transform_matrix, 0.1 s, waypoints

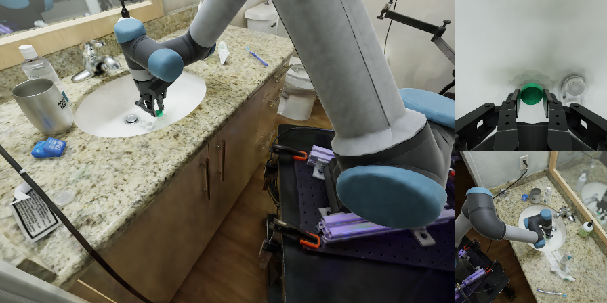R 625 -282 -108, 1 -19 -98, 38 91 -17, 29. Camera 297 349 372, 7 -69 -72, -99 -13 4
matrix: -0.924 0.381 0.012 0.625 0.373 0.909 -0.186 -0.282 -0.082 -0.168 -0.982 -0.108; gripper: 0.029

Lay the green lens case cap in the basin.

matrix: -0.926 0.378 0.016 0.624 0.369 0.912 -0.181 -0.280 -0.083 -0.162 -0.983 -0.118; gripper: 0.015
